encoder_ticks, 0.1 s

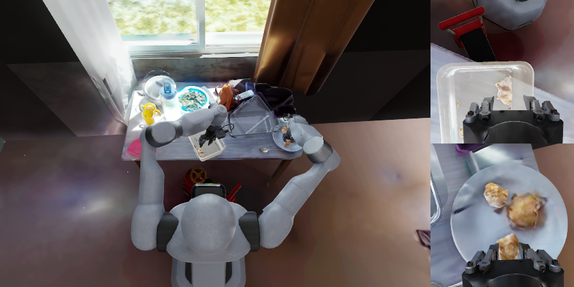R joints 48 49 -129 62 147 -40 11, 593 -517 37, 20 -18 -96, -23 -96 13, 35. L joints -45 -89 98 -63 -25 -12 78, 527 20 116, -7 24 -97, -42 87 25, 54. Camera -119 0 1317, 48 -3 -88, -2 -100 2
2594,2608,579,2751,3715,1595,2168,35,1538,1034,3161,1330,1769,1910,2933,54

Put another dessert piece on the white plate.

2594,2610,578,2750,3715,1595,2172,47,1538,1034,3161,1330,1769,1910,2933,53
